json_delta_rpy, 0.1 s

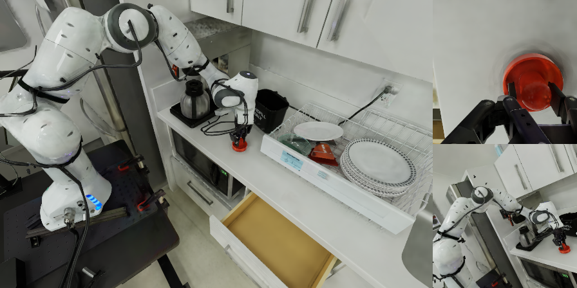R 638 -75 37, -3 -1 -100, 99 14 -3, 39. Camera 115 -597 754, 42 57 -71, 81 -59 0

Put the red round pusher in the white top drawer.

{"arm": {"position": {"x": 0.5, "y": -0.1, "z": 0.3}, "grip": 0.00}}
